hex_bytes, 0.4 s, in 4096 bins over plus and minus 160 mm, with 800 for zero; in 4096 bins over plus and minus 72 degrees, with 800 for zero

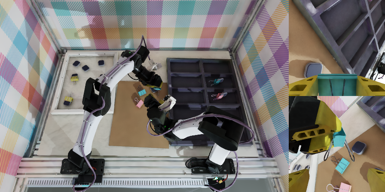R 51 834 475, -8 25 97, 72 68 -11, 68. L 61 827 549, 67 72 -19, 58 -66 -47, 41. Camera 960, -1 86 51, 100 1 0

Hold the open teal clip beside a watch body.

7FC80897F81281682043E800800800800800800AEE
